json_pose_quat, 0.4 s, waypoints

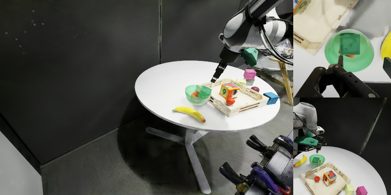R 547 -136 200, 29 1 -96, -35 93 -10, 70. Camera 198 525 542, 69 -46 -56, -57 -82 -4
{"arm": {"position": [0.547, -0.136, 0.200], "rotation": [0.145, -0.183, 0.972, -0.023], "gripper": 0.070}}

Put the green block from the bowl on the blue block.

{"arm": {"position": [0.600, -0.141, 0.085], "rotation": [0.156, -0.214, 0.963, -0.044], "gripper": 0.071}}
